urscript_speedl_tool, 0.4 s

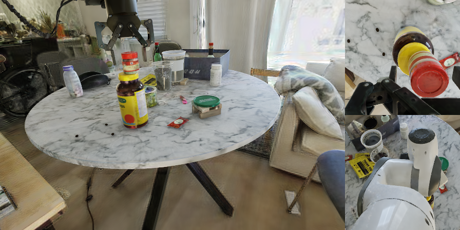R -121 90 513, 0 100 -1, 93 1 36, 80. Camera 280, -2 45 89, 100 6 0

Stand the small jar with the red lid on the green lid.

speedl(in_tool([-0.001, 0.001, 0.000, 0.00, 0.00, 0.00]), a=5)
rq_move(150)
